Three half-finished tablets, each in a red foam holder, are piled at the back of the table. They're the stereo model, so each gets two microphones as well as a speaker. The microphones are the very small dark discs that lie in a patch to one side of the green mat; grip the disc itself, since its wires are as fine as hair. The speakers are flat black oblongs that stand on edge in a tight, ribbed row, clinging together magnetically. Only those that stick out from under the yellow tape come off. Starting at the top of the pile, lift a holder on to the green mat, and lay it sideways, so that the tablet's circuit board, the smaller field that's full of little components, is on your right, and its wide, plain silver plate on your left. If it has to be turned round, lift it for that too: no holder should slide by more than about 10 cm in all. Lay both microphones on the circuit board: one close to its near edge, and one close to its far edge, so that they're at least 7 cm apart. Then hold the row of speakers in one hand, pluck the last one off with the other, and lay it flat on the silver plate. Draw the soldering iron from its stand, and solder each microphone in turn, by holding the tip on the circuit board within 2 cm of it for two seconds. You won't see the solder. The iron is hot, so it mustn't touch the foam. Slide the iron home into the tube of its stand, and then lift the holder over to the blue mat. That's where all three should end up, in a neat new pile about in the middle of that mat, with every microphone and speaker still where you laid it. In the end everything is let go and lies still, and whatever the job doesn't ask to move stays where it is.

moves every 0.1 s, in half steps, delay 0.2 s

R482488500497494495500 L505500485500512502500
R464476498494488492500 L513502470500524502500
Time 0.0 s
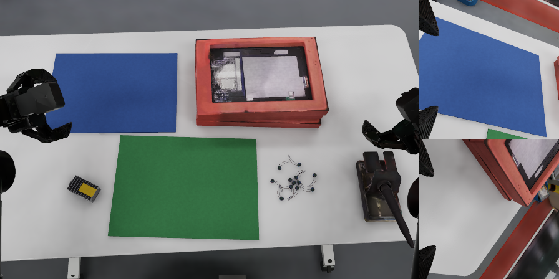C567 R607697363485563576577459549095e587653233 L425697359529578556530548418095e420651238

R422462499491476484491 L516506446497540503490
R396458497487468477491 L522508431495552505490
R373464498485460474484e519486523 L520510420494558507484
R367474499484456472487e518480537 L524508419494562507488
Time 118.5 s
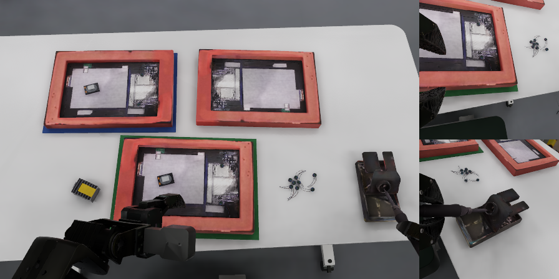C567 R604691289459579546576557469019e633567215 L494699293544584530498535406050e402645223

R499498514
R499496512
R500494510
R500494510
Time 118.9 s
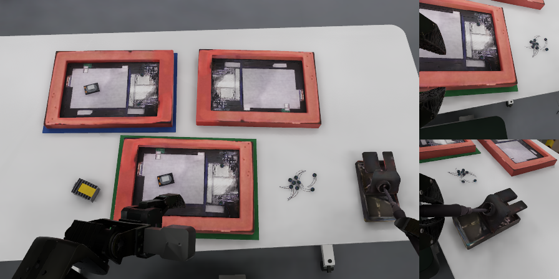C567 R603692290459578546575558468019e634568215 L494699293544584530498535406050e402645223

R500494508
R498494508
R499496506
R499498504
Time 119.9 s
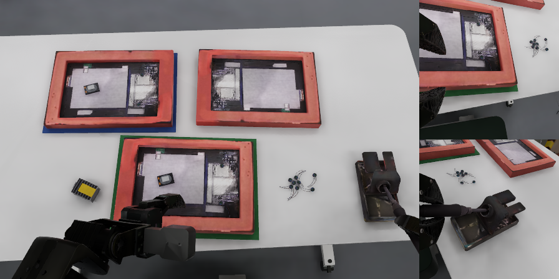C567 R603692292459578547575559469019e634570216 L494699293544584530498535406050e402645223

R498522536502498500490
R497518530
R499512524
R500510516
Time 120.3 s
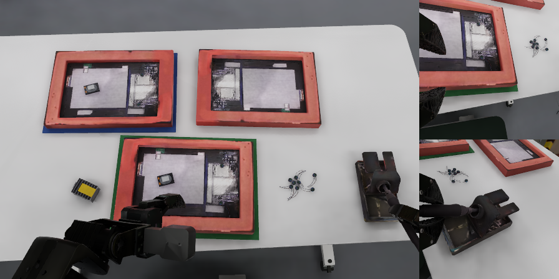C567 R603696299458577548575559470019e635576218 L494699293544584530498535406050e402645223

R500510516
R500506508
R501502504
hold
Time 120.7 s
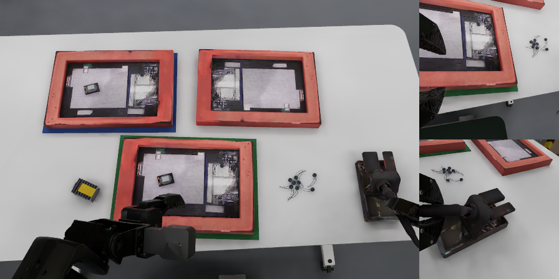C567 R603698302458577548575559470019e635579220 L494699293544584530498535406050e402645223

hold
R501504506 L498520500500498500500
R502508511502500498490 L498542498
R500506508502500498524 L497552493
R502502502500500500524 L497550493
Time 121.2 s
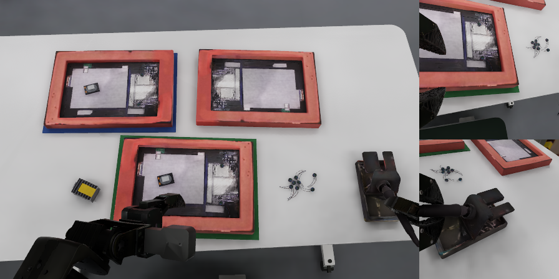C567 R603698303458577548575559470019e635580220 L494703293544584531499535406050e402645222

R502502498500500500522 L498534498
R500500498500500500510 L498520498
R500502498 L500506500500498500460
R499502496 L500502500498498500460
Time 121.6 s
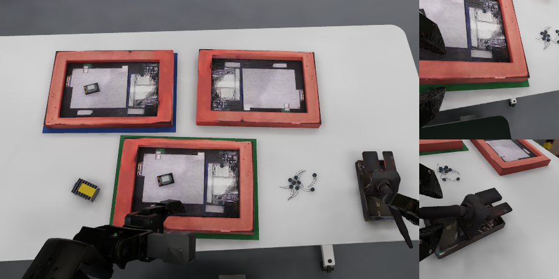C567 R603698304458577549575559471041e635581220 L493710292544584531499535406050e403646219

L500500498500500500460
L502500500500500500466
L502500500500500500466
L502500500500500500466
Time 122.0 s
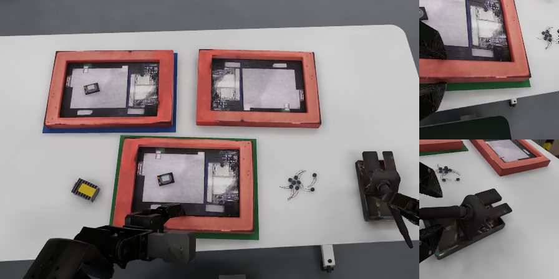C567 R603698304458577549575559471042e635581220 L493711292544585531500534406035e403646219

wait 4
R518488512 L497478503
R533472526 L494456509
R512452558509482488500 L466446552
R477444573515464479500 L438446595
R439454579518452473500 L413458622506494501490
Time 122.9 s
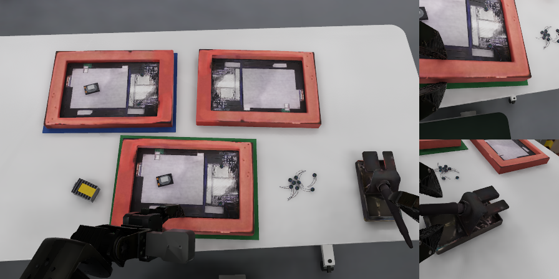C567 R607695306459579545579556474042e635582221 L492706293545585528498531405035e402645222

R422468575519448469500 L411466623506494501490
R406482573519444471500 L411474622
R406488573518444473500 L409476623
R405496575520444474506 L409478623504496501490
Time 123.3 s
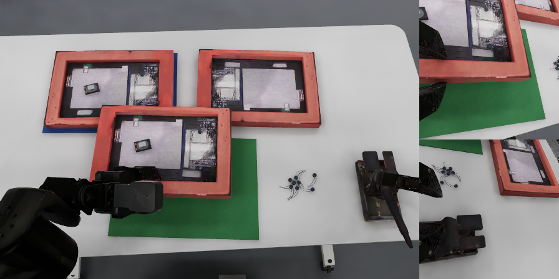C567 R592691319462585537593534516042e633592229 L474700318544585529500533405035e398639230

R405498575521444472506 L411478623504494501490
R400502570519444471506 L413482622504494501490
R398504569519444471500 L416484620
R401514560515444471500 L425492606
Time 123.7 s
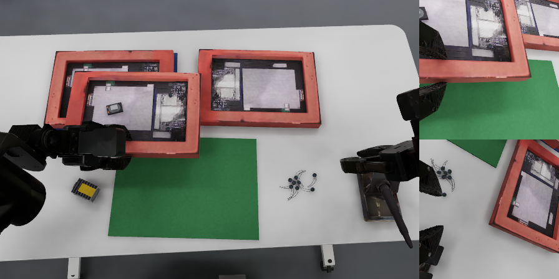C567 R579693331467588534586512550047e628604241 L458699337542585531502533406035e398636239

R401516556515442471500 L436498594
R403516556515442471500 L465514556
R408518555513444468500e431518579 L485522529
R408516555513444468500e426510576 L497518512
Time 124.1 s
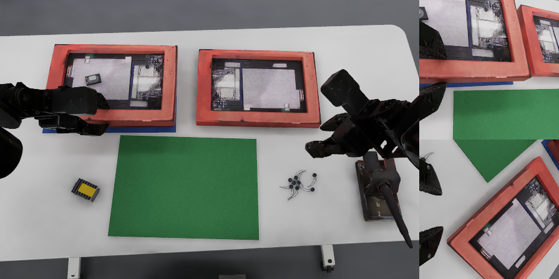C567 R561696342474591532559488580048e616611257 L445701354542585532503534406035e402634248

R404516552513444468500 L501508506
R418514547513448470505 L502500509
R429508543512454474505 L503500507
R454506531508468481505 L501498504500498498520
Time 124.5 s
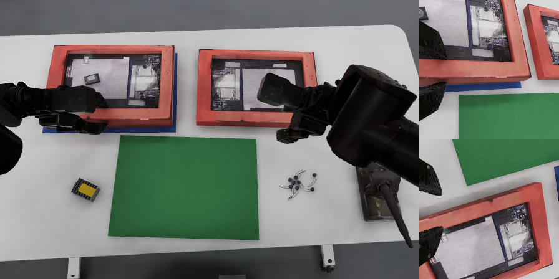C567 R543699354483593533516469594050e602612271 L445704355542585532503534406035e403634250

R468504522505478487500 L501498504500498500520
R486504509502490492500 L501498504500500500518
R493502503 L502498502500500500508
hold
